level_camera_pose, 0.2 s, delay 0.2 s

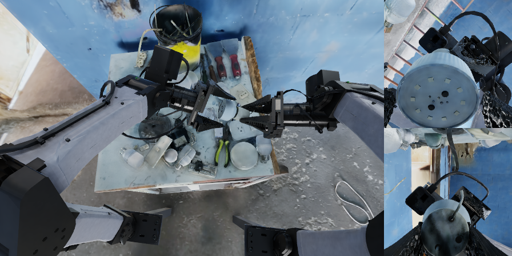R 120 426 211, -95 28 17, -19 -1 -98, 35. L 65 408 210, 93 34 -14, 35 -71 61, 77. Camera 613, -5 92 38, 100 5 0
R530607303405528517481499402035 L516602303593534486535429561077

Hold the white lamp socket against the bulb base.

R530607303405528517481498402000 L517604304592534482537433564078
